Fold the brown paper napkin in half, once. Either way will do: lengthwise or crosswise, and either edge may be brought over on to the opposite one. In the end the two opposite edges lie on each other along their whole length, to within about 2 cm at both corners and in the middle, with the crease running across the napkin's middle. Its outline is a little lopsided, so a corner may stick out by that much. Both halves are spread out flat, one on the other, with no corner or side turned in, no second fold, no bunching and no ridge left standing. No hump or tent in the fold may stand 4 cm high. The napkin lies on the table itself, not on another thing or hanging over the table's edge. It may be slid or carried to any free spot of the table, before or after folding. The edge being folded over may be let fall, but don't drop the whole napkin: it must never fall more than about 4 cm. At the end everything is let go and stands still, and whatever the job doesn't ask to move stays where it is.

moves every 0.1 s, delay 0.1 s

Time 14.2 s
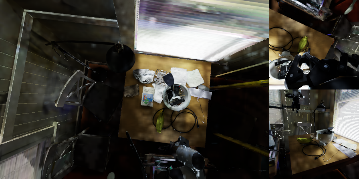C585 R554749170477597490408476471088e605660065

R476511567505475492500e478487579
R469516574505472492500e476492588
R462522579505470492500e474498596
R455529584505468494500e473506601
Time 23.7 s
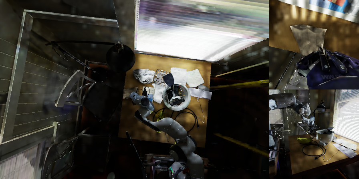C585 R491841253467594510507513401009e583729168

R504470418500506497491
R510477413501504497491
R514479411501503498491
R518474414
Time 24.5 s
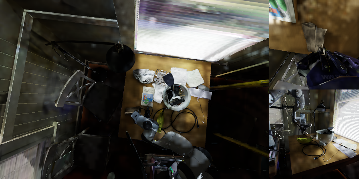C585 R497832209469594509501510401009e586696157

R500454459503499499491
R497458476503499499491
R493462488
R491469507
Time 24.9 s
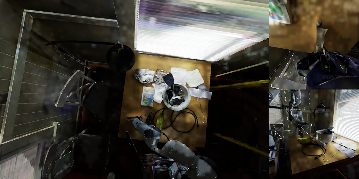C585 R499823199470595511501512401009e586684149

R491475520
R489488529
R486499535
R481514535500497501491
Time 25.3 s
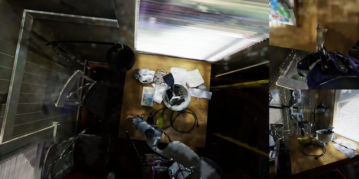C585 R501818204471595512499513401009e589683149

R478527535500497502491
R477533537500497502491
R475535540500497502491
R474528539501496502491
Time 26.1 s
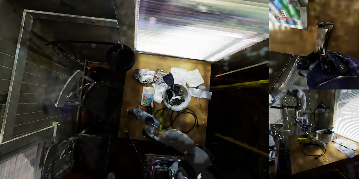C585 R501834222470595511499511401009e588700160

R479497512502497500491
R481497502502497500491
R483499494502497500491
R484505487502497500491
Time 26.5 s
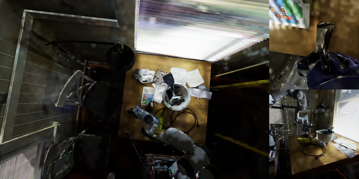C585 R500835223470595511499511401009e587702161

R484510480
R484513482
R484515485
R484510491
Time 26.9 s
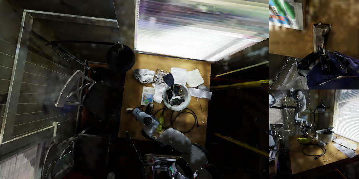C585 R500840219471595511501511401009e585703161

R483506495
R482500498
R482497499
R482495500
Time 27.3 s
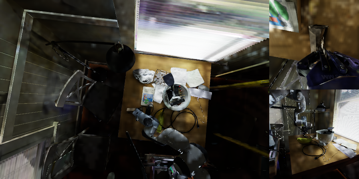C585 R501844217471595511501511401009e583704161

R482495500
R482495500
R482495499
R484496500
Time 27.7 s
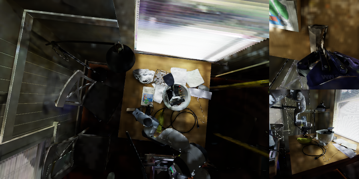C585 R500844217471595511501512401009e583705161

R487497502
R492498503
R496500503
R499501502
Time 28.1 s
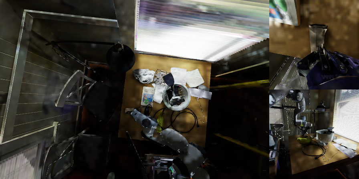C585 R496843217470595512501513401009e582705161

hold
hold
hold
hold
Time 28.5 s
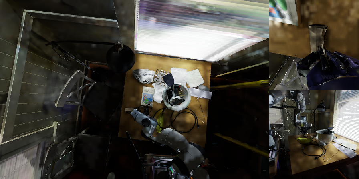C585 R496843217470594512501513401009e582706162

R502499499
R502499499
R502500499
R502500498
R501500498
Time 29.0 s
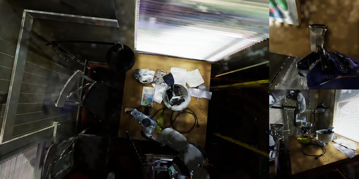C585 R496843217469594512501513401009e582706162

R501500498
R501500498
R502500498
R502500498
R502500498
R502500499
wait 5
R500499500500500500527
R500499500500500500527
R500499500500500500526
R500499500500500500515
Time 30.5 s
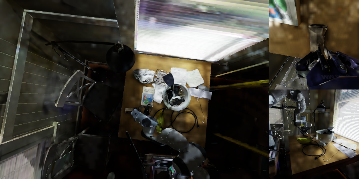C585 R496843217469594512501513401025e582706162

R500499500500500500506
hold
hold
hold
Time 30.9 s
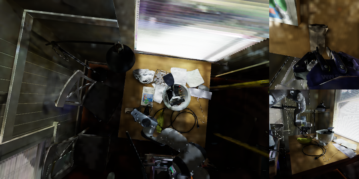C585 R496843217469594512501513401036e582706162

hold
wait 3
R501496496
R501492492
R501487488
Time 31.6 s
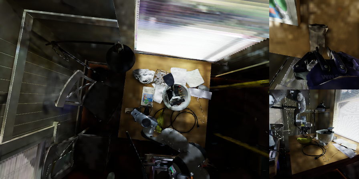C585 R496843217469594512501513401036e582705161

R502483487
R504475487500501500500
R506468488
R508465491499502500500
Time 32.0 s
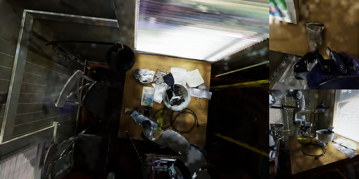C585 R496838213469594512503513401036e583701160

R510464493
R510471496
R508479497
R505489497
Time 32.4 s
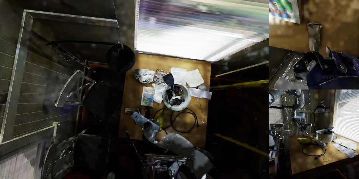C585 R498829212470595512502513401036e587694157

R502495498
R500498499
hold
R499498501
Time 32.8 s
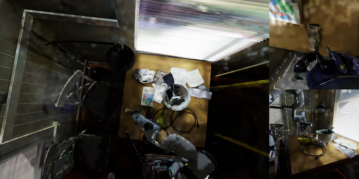C585 R499827211470595511502513401036e588692156

R499498501
R499498501
R499498501
hold
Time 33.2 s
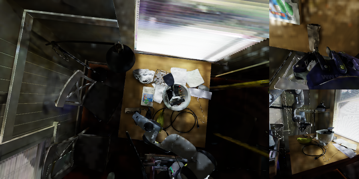C585 R499827211470595511502512401036e588692155

hold
hold
hold
hold
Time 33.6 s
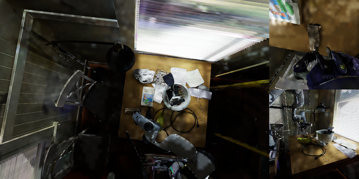C585 R499826212470595511501512401036e588692155

hold
hold
hold
hold
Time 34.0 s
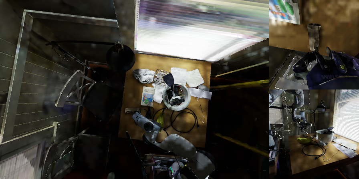C585 R499826212470595511501512401036e588692155

hold
hold
hold
hold
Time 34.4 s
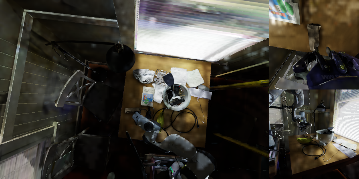C585 R499826212470595511501512401036e588692155

hold
hold
hold
hold
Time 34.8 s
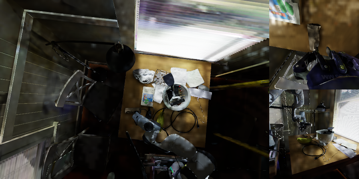C585 R499826212470595511501512401036e588692155

done
